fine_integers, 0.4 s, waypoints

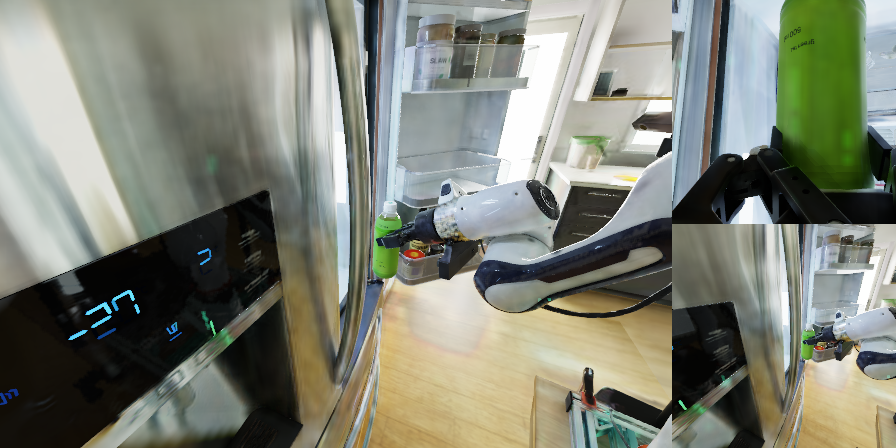R 563 -116 275, 83 -20 -52, 22 97 -1, 58. Camera 322 455 607, 52 -74 -43, -82 -57 -3
56252,-11643,27454,2322,21031,-1470,5837

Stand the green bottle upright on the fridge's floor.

69399,-5028,18785,-378,21317,132,1801
